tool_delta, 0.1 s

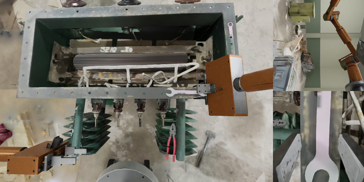R 186 521 32, -34 94 -7, -1 7 100, 31. L -202 454 -163, 100 0 0, 0 -100 0, 68. Camera 1404, -5 100 7, 100 5 0

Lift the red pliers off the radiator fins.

R509484477498499506511 L500500500500500500499
